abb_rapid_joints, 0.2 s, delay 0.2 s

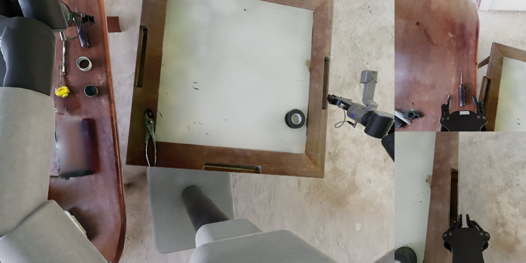R joints 32 76 -67 -72 92 23 -6, 430 -558 1, 49 -11 -87, -20 -98 1, 12. L joints -94 31 114 -39 -131 56 22, 652 359 191, 34 4 -94, 13 -99 0, 69. Camera 311 172 849, 3 -18 -98, -10 -98 17
T_ROB_R: MoveAbsJ [31.8,76.2,-67.1,-72.4,92.4,22.8,-5.6], vmax, fine, tool0;
T_ROB_R: g_MoveTo 11.7;
T_ROB_L: MoveAbsJ [-94.1,31.2,114.1,-39.3,-131.0,55.7,21.8], vmax, fine, tool0;
T_ROB_L: g_MoveTo 69.5;

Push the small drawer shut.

T_ROB_R: MoveAbsJ [32.1,77.5,-66.7,-73.2,92.6,23.9,-4.6], vmax, fine, tool0;
T_ROB_R: g_MoveTo 11.8;
T_ROB_L: MoveAbsJ [-99.9,37.0,114.4,-48.7,-125.7,58.2,17.4], vmax, fine, tool0;
T_ROB_L: g_MoveTo 70.4;
